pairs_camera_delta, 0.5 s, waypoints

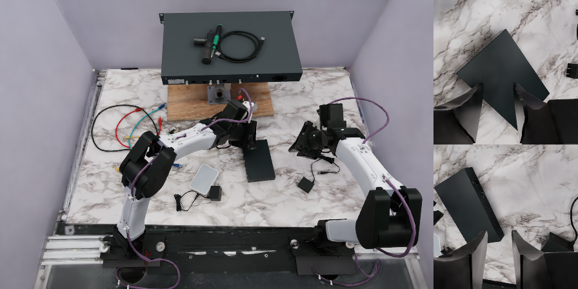R 276 18 966, -22 1 98, 88 44 19, 31. L 119 -6 1019, 62 2 78, 76 21 -61, 39. Camera 965, 0 -49 -87

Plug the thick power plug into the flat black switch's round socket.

R: position x=+96 y=+34 z=+6 rotation rx=-24.5 ry=+18.0 rz=+42.0 grip=+1 | L: position x=-24 y=+16 z=+16 rotation rx=-5.4 ry=-5.5 rz=-0.3 grip=+1
